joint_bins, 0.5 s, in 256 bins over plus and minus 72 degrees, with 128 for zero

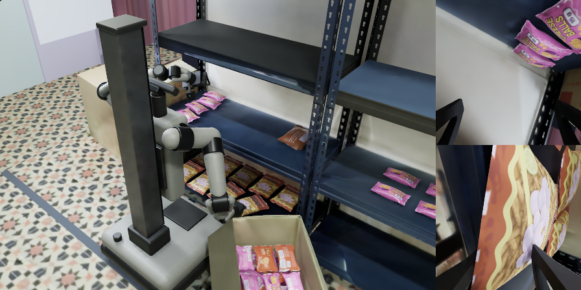R joints 21 45 -38 -97 -50 31 16, 309 -208 173, 81 -3 -58, 58 -2 81, 42. L joints 50 108 120 -141 8 -5 -77, 393 148 755, 77 1 -64, -32 87 -37, 89. Camera -892 -1052 1592, 63 53 -56, 65 -76 0

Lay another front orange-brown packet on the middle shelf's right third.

134 129 136 122 122 125 123 90 128 128 128 128 128 128 128 253
